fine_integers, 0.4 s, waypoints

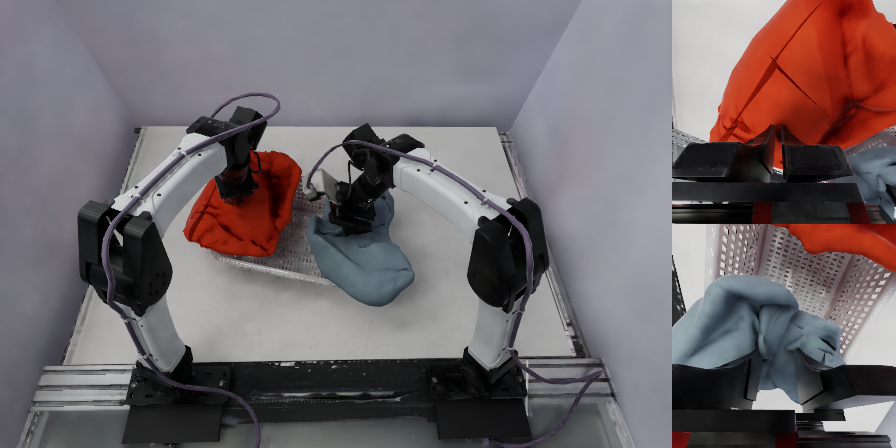R 310 -40 139, -5 51 -86, 100 9 -1, 45. L 369 209 155, 35 28 -90, 42 -90 -12, 9. Camera -124 5 858, 52 -3 -85, -2 -100 2
30976,-3999,13937,-18202,-19821,-4969,4544,36935,20925,15534,-28143,-5809,-6005,908

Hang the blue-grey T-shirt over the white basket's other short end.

30983,-3998,13935,-18205,-19821,-4971,1126,36774,20181,15098,-28227,-5847,-5907,0
